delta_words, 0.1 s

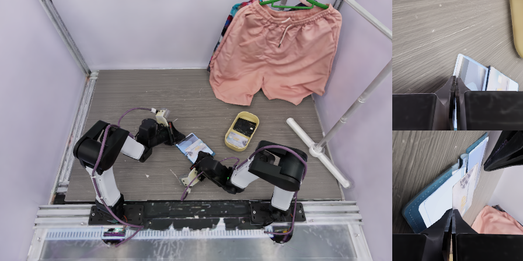R 2 930 415, -56 54 63, -36 -84 40, 3. L -76 927 505, 70 40 59, 69 -59 -42, 0. Camera 949, -1 87 50, 100 2 0

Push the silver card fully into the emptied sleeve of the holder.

R left 1 up 2 away 1 tipaway 0 close 3 L left 4 down 12 near 7 tipnear 2 tipleft 2
